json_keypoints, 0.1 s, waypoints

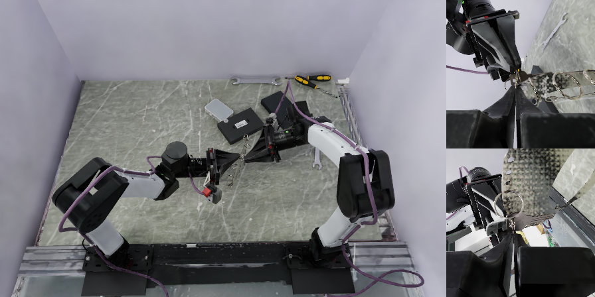R 256 -89 184, -5 92 -39, -28 -39 -88, 3. L 256 -50 179, 6 -100 -5, -30 3 -95, 1. Camera -178 11 957, 52 -3 -86, -2 -100 2
{"right": {"points": [262.5, -199.8, 229.9, 259.5, -84.9, 193.7, 253.1, -93.7, 173.4]}, "left": {"points": [249.8, 70.0, 185.1, 253.3, -49.4, 169.0, 259.7, -50.0, 189.5]}}

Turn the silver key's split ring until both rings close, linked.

{"right": {"points": [261.9, -197.5, 228.8, 249.8, -86.0, 184.9, 240.9, -94.9, 169.4]}, "left": {"points": [266.2, 65.1, 179.2, 247.8, -52.6, 161.6, 253.1, -54.6, 180.8]}}
